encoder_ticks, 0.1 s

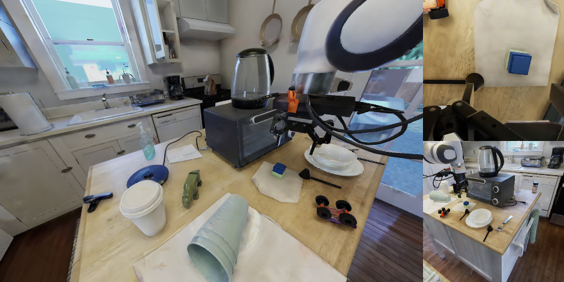R joints -10 7 9 -136 0 143 77, 505 -2 113, 0 1 -100, 97 23 0, 88. Camera 381 411 351, 71 -53 -47, -63 -77 -7
1937,2130,2151,503,2043,3670,2923,88

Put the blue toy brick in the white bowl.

1944,2159,2149,528,2027,3674,2949,88
